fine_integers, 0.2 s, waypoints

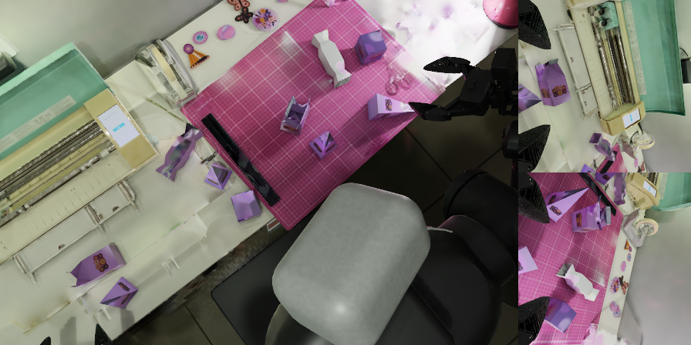R 262 -449 206, 73 39 -56, 46 -89 -2, 92. L 280 441 239, 77 -32 -56, -39 -92 -1, 92. Camera 167 67 1130, 16 -12 -98, -60 -80 0
26172,-44893,20643,-25189,-5953,-13243,9178,27958,44073,23941,25721,-5270,13771,9240

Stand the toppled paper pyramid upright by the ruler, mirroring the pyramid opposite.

25148,-47162,15583,-23595,-7837,-12965,7898,27958,44073,23941,25721,-5270,13771,9240
